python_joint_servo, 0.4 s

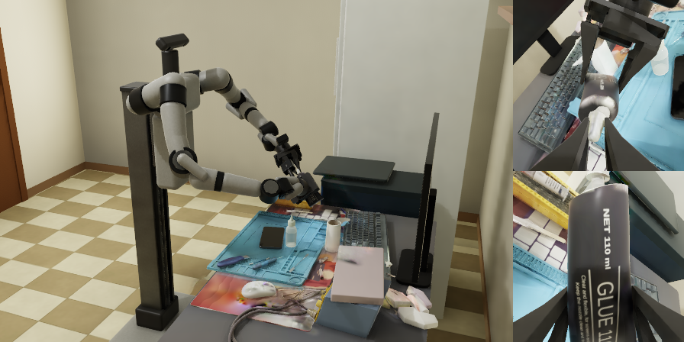R joints -22 26 -28 -78 -14 -37 -54, 509 -5 147, 12 87 -47, 75 23 62, 48. L joints -9 65 -36 -133 16 12 -6, 447 62 195, 64 -66 -40, -77 -50 -40, 12. Camera 900 -1663 843, -31 89 -34, 94 33 0
right.servo_j([-0.386, 0.458, -0.484, -1.369, -0.250, -0.640, -0.943])
right.gripper.move(0.048)
left.servo_j([-0.158, 1.141, -0.629, -2.325, 0.282, 0.209, -0.103])
left.gripper.move(0.012)

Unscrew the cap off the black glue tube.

right.servo_j([-0.387, 0.456, -0.488, -1.375, -0.253, -0.640, -0.944])
right.gripper.move(0.006)
left.servo_j([-0.140, 1.111, -0.579, -2.309, 1.195, 0.248, 0.097])
left.gripper.move(0.000)
